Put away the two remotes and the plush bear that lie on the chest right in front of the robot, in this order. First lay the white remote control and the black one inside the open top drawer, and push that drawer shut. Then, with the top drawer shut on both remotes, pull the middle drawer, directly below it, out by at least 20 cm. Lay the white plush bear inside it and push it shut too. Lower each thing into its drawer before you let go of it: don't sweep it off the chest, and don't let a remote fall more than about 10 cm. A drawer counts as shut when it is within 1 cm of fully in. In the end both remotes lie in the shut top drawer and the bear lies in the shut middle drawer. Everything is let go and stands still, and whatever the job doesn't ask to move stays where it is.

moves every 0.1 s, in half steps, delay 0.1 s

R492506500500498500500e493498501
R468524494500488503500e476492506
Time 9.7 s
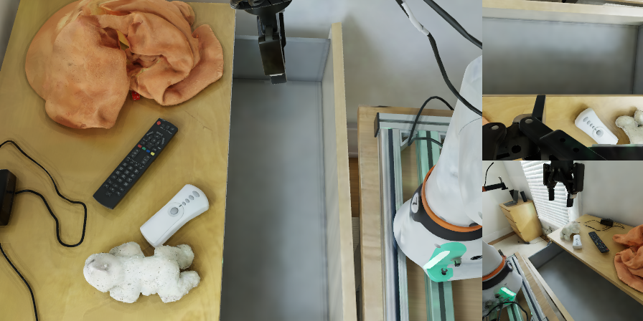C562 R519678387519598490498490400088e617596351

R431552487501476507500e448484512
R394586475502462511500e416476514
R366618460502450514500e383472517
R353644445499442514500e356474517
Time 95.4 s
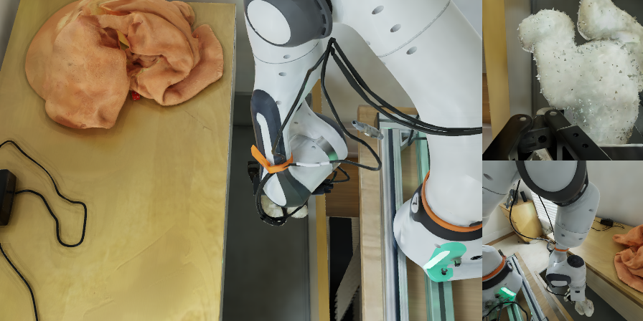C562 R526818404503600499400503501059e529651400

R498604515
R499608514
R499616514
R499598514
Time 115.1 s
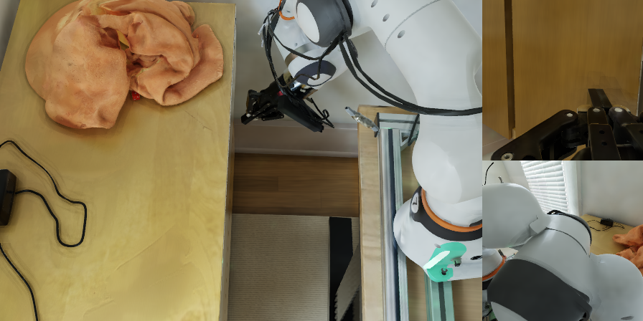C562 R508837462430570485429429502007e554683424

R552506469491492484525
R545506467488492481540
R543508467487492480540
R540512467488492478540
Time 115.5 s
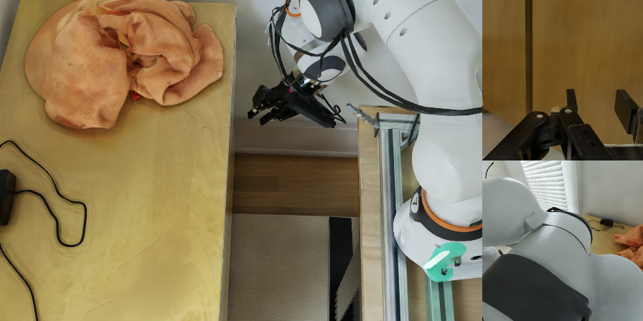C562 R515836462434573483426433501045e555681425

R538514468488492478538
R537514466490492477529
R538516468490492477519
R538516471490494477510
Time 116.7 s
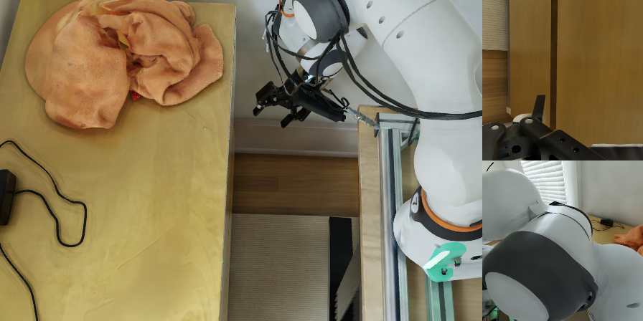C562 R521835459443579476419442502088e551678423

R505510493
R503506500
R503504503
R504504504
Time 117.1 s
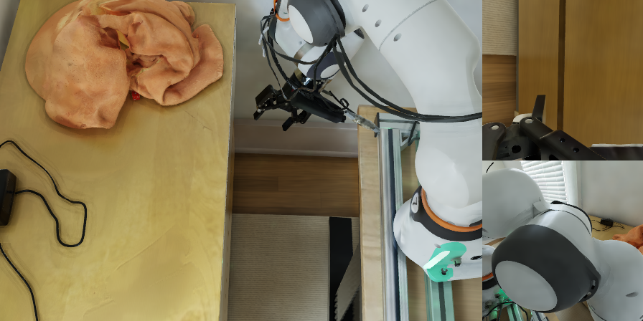C562 R522836458446581475417445502088e549678422

R500504503
R499504501
R499504501
R497502503
R497502503
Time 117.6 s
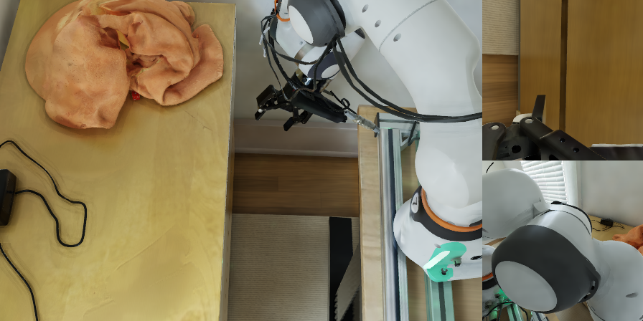C562 R523837458447581475416445502088e549678422

R496500504
R496500504
R496500504
R496500501
R496500498
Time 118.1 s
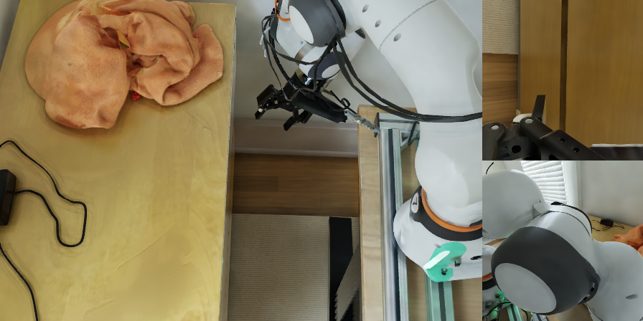C562 R523837458446581475416445502088e550679422

hold
hold
hold
hold
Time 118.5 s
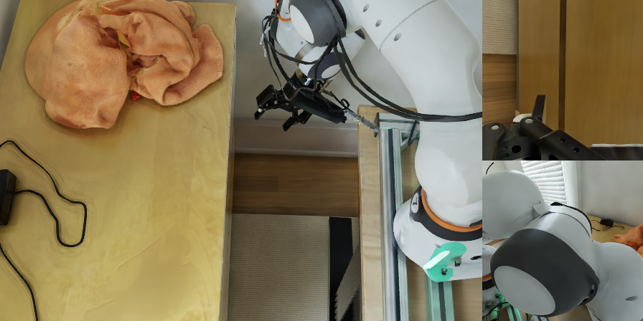C562 R522837458446580475417445502088e550679422

hold
hold
hold
hold
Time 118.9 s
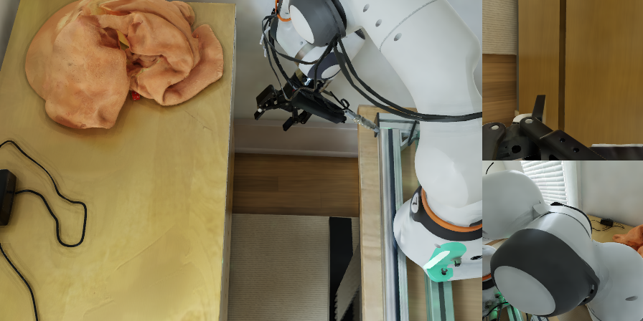C562 R522837458446580475417445502088e550679422

hold
hold
hold
hold
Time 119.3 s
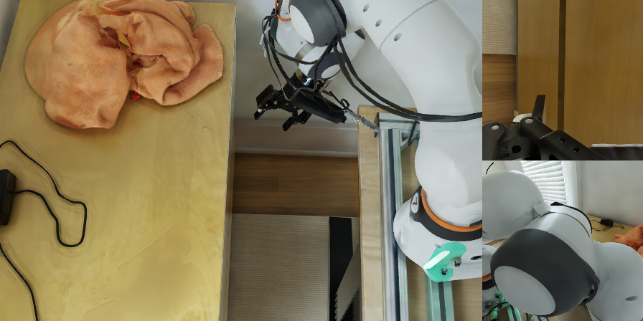C562 R522837458446580475417444502088e550679422

hold
hold
hold
hold
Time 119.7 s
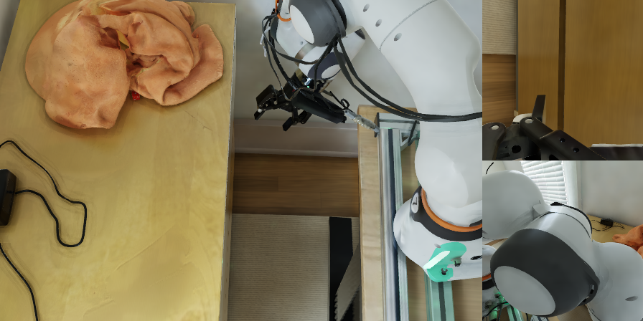C562 R522837458446580475417444502088e550679422

done
